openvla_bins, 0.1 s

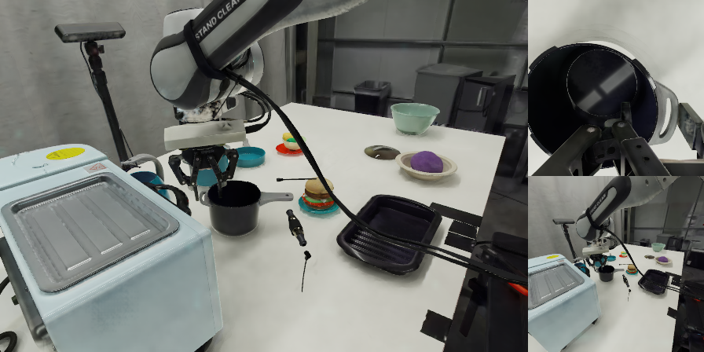R -117 37 688, 3 89 46, -98 12 -17, 44. Camera 435, -3 -89 -46

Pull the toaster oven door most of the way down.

128 117 120 126 124 131 127
